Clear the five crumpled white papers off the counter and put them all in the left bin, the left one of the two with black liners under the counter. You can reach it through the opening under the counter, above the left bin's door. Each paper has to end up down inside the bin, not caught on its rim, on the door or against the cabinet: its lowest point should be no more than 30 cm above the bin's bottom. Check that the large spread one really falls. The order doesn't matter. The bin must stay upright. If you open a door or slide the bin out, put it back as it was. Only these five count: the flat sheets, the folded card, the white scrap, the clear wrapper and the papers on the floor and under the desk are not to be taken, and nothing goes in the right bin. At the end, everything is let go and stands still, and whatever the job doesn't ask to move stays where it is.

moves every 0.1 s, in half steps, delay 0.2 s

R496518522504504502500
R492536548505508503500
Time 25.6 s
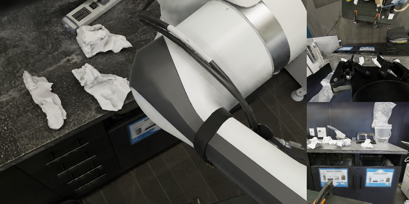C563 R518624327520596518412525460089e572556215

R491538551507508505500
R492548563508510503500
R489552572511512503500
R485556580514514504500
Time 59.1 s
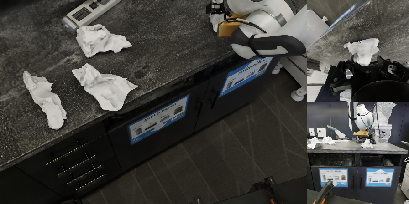C563 R558706444501583556400501500089e585600312

R494520538508500503500
R494512532508500503460
R496510528507500505460
R497512524507500505460
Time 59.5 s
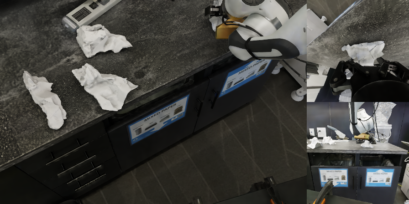C563 R558710447501583556400501500087e585606314

R496518520505500503460
R494522514504498504460
R495516512504500504460
R495514507501500504460
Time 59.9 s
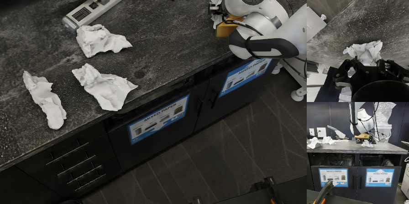C563 R558710449501582558400502500065e585607315

R496512504501500504460
R494512502500500503460
R496512501
R496512501
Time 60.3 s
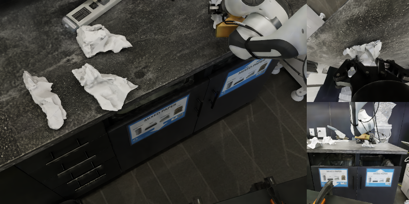C563 R558710450501581558400501500063e585608315

R496512501
R494512500
R496488498
R495464497
R495422488e504440475
R498384477e508410461
R503350455
R506334428
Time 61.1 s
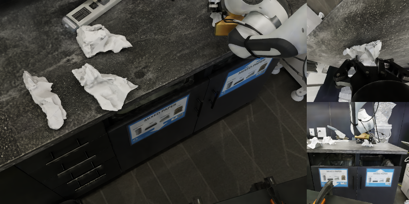C563 R557707451500580559400500500062e585606314

R510378424492498497490
R513426427490498495490
R509470438490498495490
R506494449490498495490
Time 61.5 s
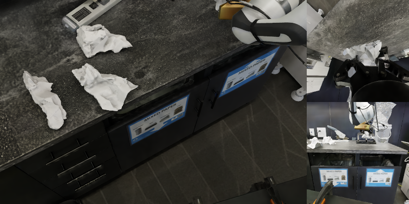C563 R557686450499579562400498501062e586595309

R502498460492498497490
R505492469493498498490
R506488473495498497490
R505490479
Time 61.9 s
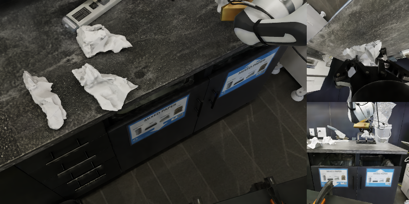C563 R557686446499580560400499501062e586591306

R501494486
R499500493
R497504500
R498504504
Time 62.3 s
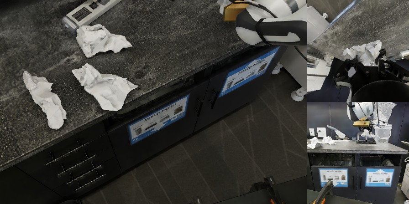C563 R558684443500581559400500500062e587588304

R500504506
R500502506
R498502507
R498502507
R498502507
R498502507
R498502507
R498502507
R498502507
R498500507
R498500507
R500500506
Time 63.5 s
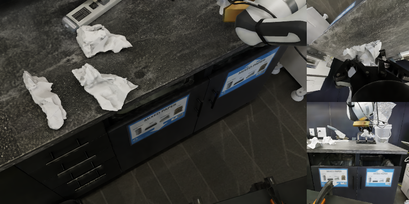C563 R558684442500581558400500500062e587587304

R498500504
hold
hold
hold
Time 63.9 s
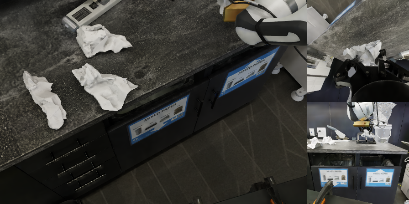C563 R558684443500581558400500500062e587588304

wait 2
R500500470501504499490
R501500441503508495490
R502500434503510495490
R508496410502512493490
R515486393502516493490
R518484379503518492490
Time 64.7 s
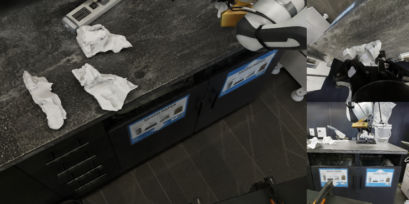C563 R556686439502581559400502501062e585586303

R519482395503516495490
R519484389503516495490
R519486384503516495490
R519492374503516495490
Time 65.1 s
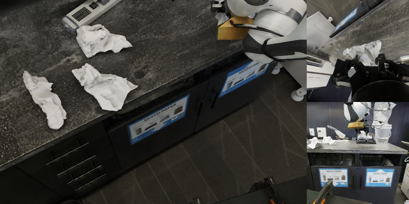C563 R557687428508580560400506505062e580578298

R516490395500514497490
R516494392502514496490
R518498388503514495490
R518506376503516492490
